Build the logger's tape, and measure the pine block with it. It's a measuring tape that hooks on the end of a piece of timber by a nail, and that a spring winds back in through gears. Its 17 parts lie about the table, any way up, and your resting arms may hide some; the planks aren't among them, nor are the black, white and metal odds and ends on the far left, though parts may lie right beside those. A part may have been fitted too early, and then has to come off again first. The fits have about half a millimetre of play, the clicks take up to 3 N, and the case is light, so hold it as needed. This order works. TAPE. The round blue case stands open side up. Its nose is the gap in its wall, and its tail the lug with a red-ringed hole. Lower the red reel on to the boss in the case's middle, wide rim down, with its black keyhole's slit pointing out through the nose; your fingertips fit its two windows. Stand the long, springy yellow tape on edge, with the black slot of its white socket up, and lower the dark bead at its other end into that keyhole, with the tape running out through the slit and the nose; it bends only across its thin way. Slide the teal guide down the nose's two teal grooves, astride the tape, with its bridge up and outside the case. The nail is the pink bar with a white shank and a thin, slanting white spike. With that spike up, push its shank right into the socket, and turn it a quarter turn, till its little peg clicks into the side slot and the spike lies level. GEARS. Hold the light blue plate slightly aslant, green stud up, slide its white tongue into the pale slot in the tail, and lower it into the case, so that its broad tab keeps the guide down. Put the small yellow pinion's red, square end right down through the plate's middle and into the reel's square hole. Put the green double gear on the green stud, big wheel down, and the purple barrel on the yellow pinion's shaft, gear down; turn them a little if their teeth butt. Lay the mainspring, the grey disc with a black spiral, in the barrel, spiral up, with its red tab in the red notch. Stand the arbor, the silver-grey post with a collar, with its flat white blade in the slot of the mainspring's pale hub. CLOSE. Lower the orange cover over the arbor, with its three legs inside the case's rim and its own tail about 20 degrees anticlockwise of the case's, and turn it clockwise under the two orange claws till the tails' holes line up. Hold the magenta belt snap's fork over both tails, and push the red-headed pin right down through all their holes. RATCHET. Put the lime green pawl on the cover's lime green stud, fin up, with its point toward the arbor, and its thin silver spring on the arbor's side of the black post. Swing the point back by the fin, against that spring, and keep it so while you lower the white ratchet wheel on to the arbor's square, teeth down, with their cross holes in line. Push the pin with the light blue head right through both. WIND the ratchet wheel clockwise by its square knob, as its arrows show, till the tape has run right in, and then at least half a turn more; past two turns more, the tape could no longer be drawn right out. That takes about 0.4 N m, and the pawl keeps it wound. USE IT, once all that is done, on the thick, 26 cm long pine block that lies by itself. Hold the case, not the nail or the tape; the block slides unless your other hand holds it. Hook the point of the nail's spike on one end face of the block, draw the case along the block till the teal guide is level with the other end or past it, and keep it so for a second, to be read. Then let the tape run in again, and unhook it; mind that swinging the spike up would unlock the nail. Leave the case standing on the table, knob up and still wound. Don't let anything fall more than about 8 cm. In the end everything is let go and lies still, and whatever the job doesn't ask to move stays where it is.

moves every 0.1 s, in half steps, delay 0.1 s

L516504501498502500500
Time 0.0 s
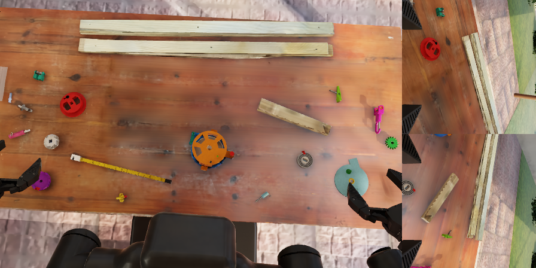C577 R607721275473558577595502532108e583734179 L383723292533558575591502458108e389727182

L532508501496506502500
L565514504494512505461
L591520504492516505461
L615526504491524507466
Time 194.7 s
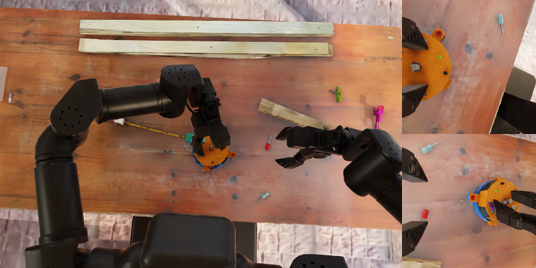C577 R559752295458591503506500600062e625674217 L507766297512593466405501468056e427680294

L498500500500500500509
hold
hold
hold
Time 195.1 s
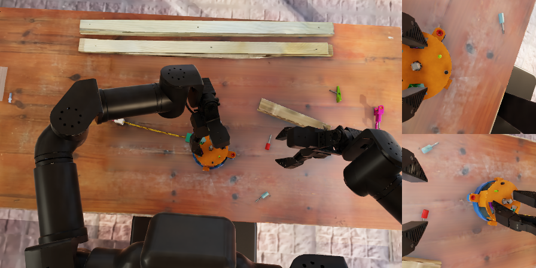C577 R559752295458591503506500600062e625674217 L507766297512593466405501468065e427680294

hold
R517502507500510500469 L500484500
R533506511500518500469 L500468500
R568514520500534498477 L480442504502496500500
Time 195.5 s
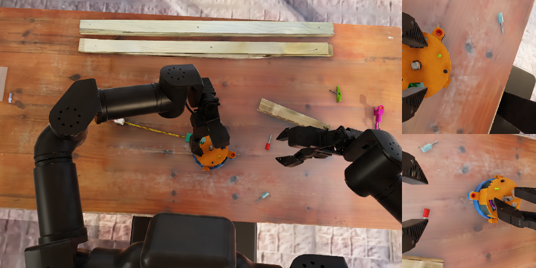C577 R560752296458591505510500599047e625673216 L507765297512593465405500468066e425679294

R593518528498546498492 L460428505504490500500
R615522532498556498500 L420446509506482501500
R624522537500562500500 L390472508506478503500
R632524537498564498500 L374492507506474503500
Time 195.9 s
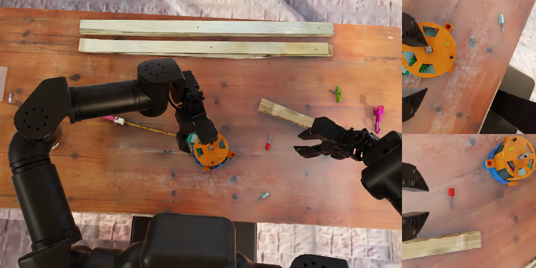C577 R580756302462591518544500590032e625670211 L495754298514594469409500459066e411671290

R630524539498564498500 L376500507506476503500
R628522539500562500500 L376506505506476503500
R626522539500562500500e499500514 L378510507506474503500
R626524539500564500500e500506524 L376514507506474505500
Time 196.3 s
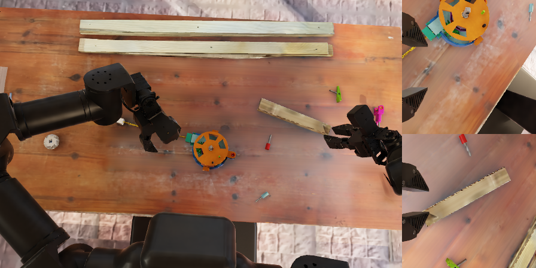C577 R607761310475591533580500560032e625670210 L468754300517596477418501442066e388669278

R626526535498562500500 L378516507505474506500
R626526535498562500500 L378516505504474504500
R624520541500562500500 L378516507504474504500
R612516538500556500500 L378516507505474506500
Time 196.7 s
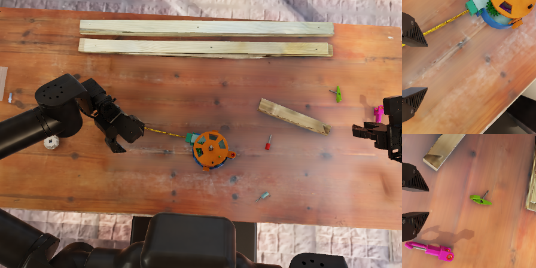C577 R634766317493591540599500517032e625674216 L442758302517597484431500428066e371672261

R599514535500550500500 L378516507505474506500
R567510528502534500500 L378516509505474506500
R542506520502522502500 L378516511505474506500
R519502510500510502500 L378516509505472506500
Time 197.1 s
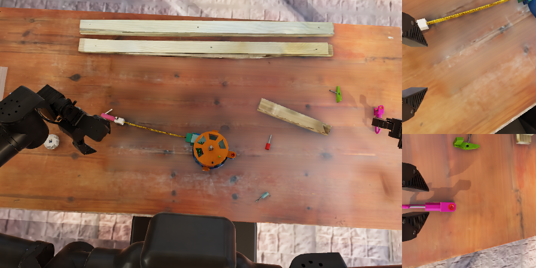C577 R651769323506592540599500486032e624679224 L416761303515598491446500416066e362678244

R505498506 L376516509503472506500
R498496504 L376516511503474506500
R498498504 L375516513505474506500
L388514510503476506500
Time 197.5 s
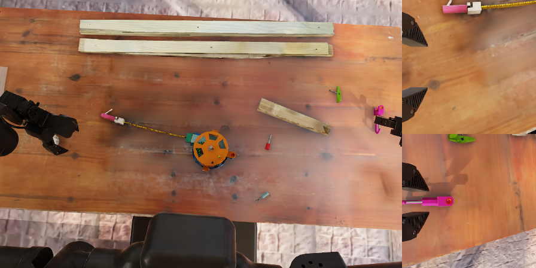C577 R653769323507592540599500483032e624680226 L390765305512599495462500407066e359683233

L400512509503478506500
L430508506502484504500
L454506504502488502500
L480502504
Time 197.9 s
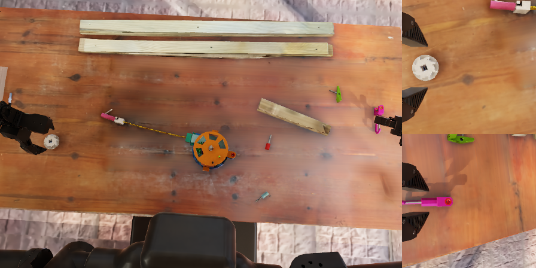C577 R653769324506592540599500483032e624680226 L372767306509600498476500403066e359684229

L494500503
hold
hold
R502510504 L500510502
R503520508 L502520500
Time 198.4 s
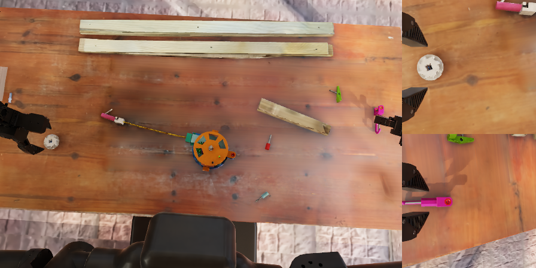C577 R653769324506592540599500483032e623681227 L371768307508600499477501403066e359684229

R501532512500498500500 L504534496
R501540512 L504542496
R501536508 L502536496
R501528506 L502528496
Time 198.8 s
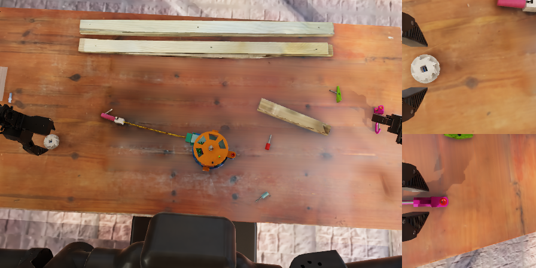C577 R653775327506591540599501484032e622683230 L371774307508600500477502403066e359684230

R502518502 L502516498
R500512500 L502510498
R502508500500500498467 L502506500498500500460
R502506498500498498467 L502502498498500498460
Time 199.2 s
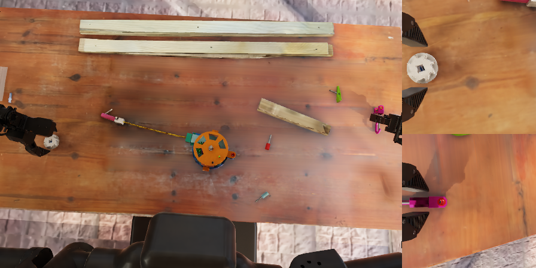C577 R653777328506591540599500484027e622685231 L371777306508600499477501403061e359684231

R500504496500498500478 L502500500500500498460
R500504496500500500483 L500502500500498500460
R500504496498500500483 L500502498500500500460
R500504496498500500483 L502500498500500500460
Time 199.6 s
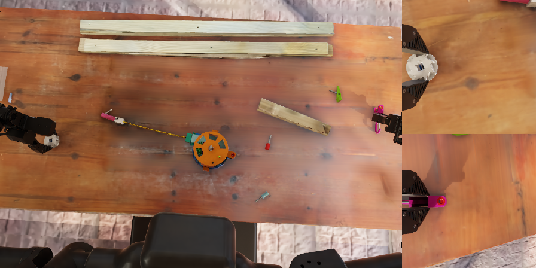C577 R654777328506591541599500484017e622685231 L371777306508600499477501403042e359684232

R500504496
R500504498
R500504498
R500504498
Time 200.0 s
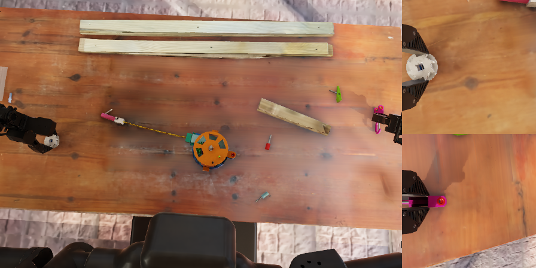C577 R654777328506591541599500485017e622685231 L372777306509600499477501403042e359684232

R500504498
R500504498
R500504498
R500504498
R500502498500500500514
R500502498500500500507
R499502494500500500505
R497496494
R502496496500500500476
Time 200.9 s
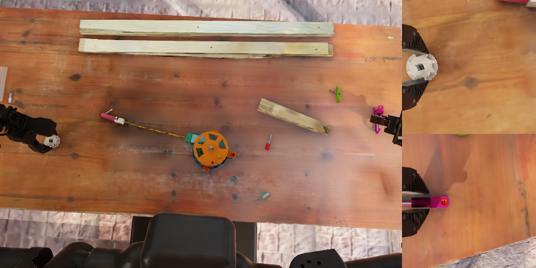C577 R653778327506591540599500485023e622685231 L372777306509600499477501403042e359684232

R502496500500500500476
R500496504502500500485
R500496504502500500485
R502496504502500500485
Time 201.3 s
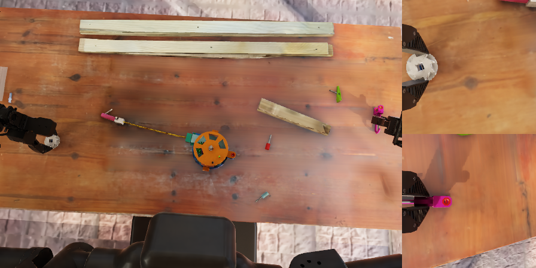C577 R653779326506592540599500485015e622685230 L372777306509600499477501403042e359684231

R502496502
R502496502
hold
hold
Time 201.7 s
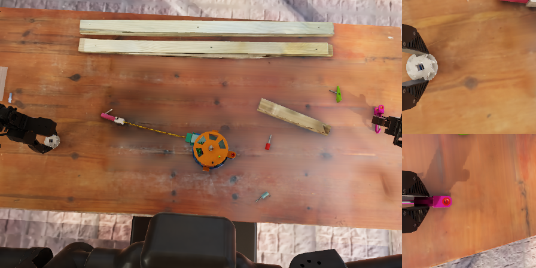C577 R654778327506591540599500485015e622684230 L372777306509600499477501403042e359684231

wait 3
R500482500 L500486500
R498464500 L500470500
R465450493500486500490 L533454513
R430450480500472500490 L566450522502502496490
R401464467498460498490 L603462527501504494490
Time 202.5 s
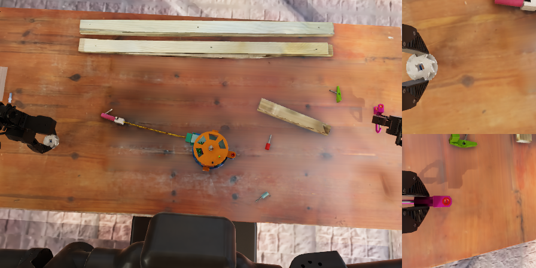C577 R646770324501591541600501494015e624680225 L377770306509600497478499402042e359683232

R384478458498452498490 L619474530501502494490
R374492455498450500490 L629478527501504494490
R375498453496450498490 L627480525
R375502451496450498490 L626480523499504494490
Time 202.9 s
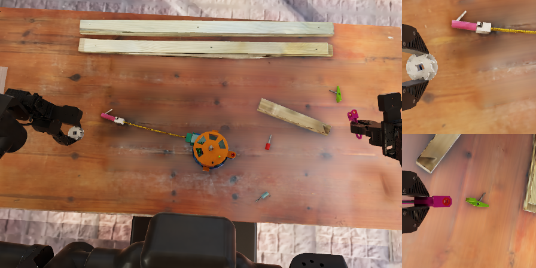C577 R624767318490592538597500525015e625674217 L399766311512599498478500402042e361680239

R373502453498450500490 L626480523499504494490
R375504453498450498490 L623482525500502496490
R373504453498450498490 L626482523499502494490
R373504453498450500490 L625482525499502494490
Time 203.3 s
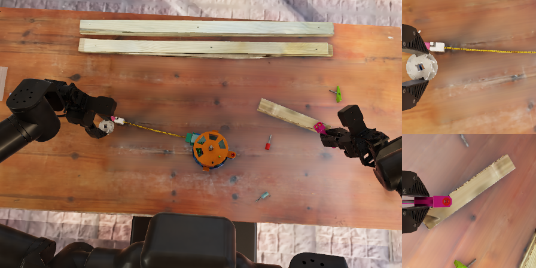C577 R598767309478592531581499559015e625672213 L424763316516599496478500402042e367675255

R375504453498450498490 L625482525
R374506455498450498490 L625482525502502496490
R368506455498450500490 L627482525501504494490
R372512457500450500490 L625482525499502494490
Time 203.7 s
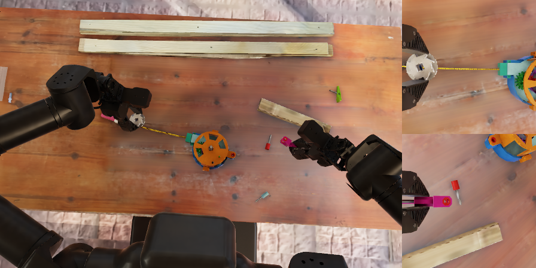C577 R573768299470593520555500584015e625674216 L450760321519598496477500403042e380671271

R372514457500450498490 L625480525499502494490
R394530461498460498490 L625480525499502494490
R413542469498468500490e483572538 L627482525499500494490
R444534483498484500490e484566527 L612484522499500494490
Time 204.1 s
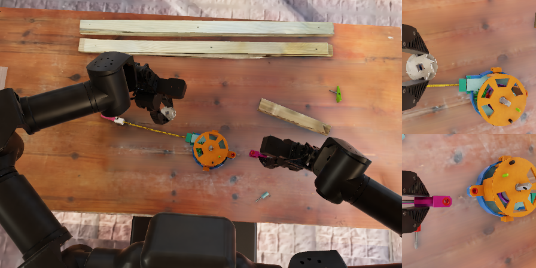C577 R550772292467594510525499597015e623683225 L475756326522597495476500403042e396670284

R451520492 L600484519499500494490
R478506504 L570488516
R492500505 L549492510
R502500504 L523496506
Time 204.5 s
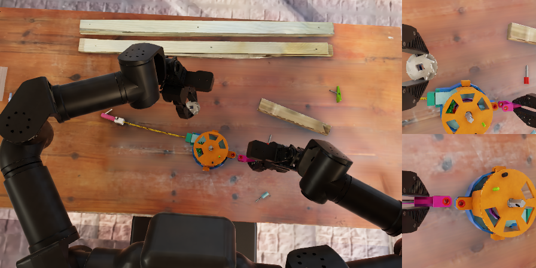C577 R542776290465594507521500598015e621692229 L492754329524597495476501403042e409670290

L512498499
L506498497
L506498497
L506498499
L506498499
L504498500
L504498500
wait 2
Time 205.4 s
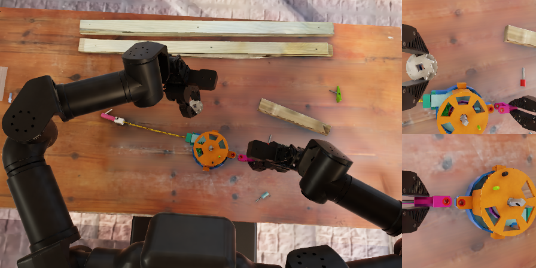C577 R542776291466594508521500598015e620693230 L494754330525597495476501403042e411671291

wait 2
R498494504497500488490
R497488506494498476490
R476482506496496478490
R476484504496498480490
R478490500497496486490
